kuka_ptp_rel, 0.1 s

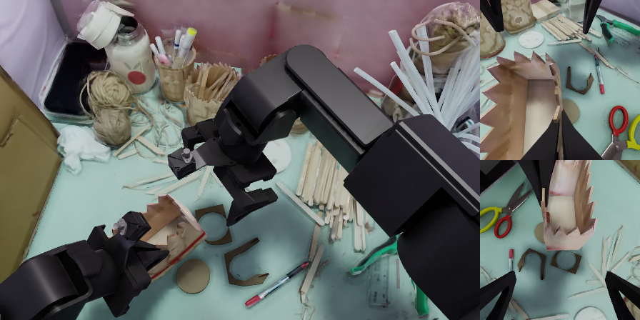R joints -62 6 66 -57 -50 89 56, 411 46 163, -32 34 -88, 73 69 0, 99. L joints -9 -13 -4 117 24 -33 -57, 321 105 127, 56 -56 -61, -70 -71 0, 2. Camera 105 -44 812, 49 8 -87, 17 -99 0

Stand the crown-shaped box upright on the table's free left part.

R: PTP_REL {A1 0.60, A2 -0.33, A3 -0.21, A4 -0.28, A5 0.38, A6 -0.55, A7 0.11}
R: GRIP(99.1)
L: GRIP(0.0)
